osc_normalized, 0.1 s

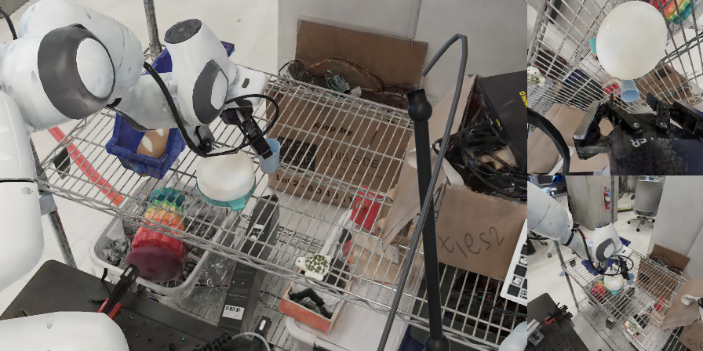R 732 81 88, 30 -26 -92, 64 77 -1, 74. Camera -176 -396 1079, 61 32 -73, 45 -89 -1

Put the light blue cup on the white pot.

[0.008, -0.007, -0.027, 0.000, 0.000, 0.000, -0.68]
